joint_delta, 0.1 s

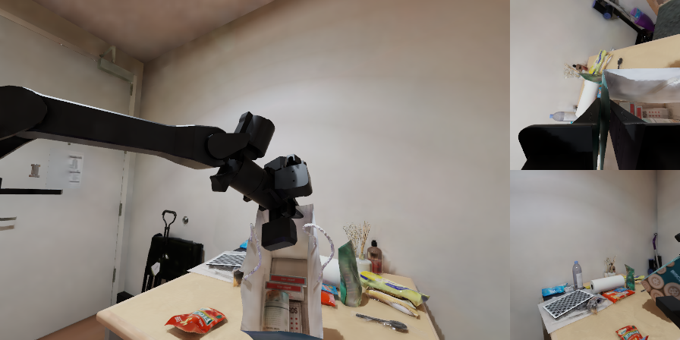R joints -29 85 83 -24 0 65, 405 -220 341, 79 -43 -43, -55 -18 -82, 3. Camera -38 -298 387, 92 37 10, 37 -93 3

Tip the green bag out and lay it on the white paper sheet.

R459503459580455668497
